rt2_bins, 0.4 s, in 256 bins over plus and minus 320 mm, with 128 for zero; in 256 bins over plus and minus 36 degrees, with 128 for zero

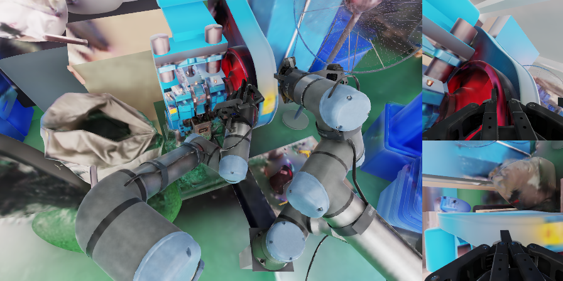R 412 -179 602, 86 13 -49, -47 -17 -87, 0. L 435 -92 552, 97 -17 14, -22 -79 57, 13. Camera -112 23 1055, 54 0 -84, 1 -100 1

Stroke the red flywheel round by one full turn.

0 128 128 128 128 128 128 255 126 127 126 132 115 128 220
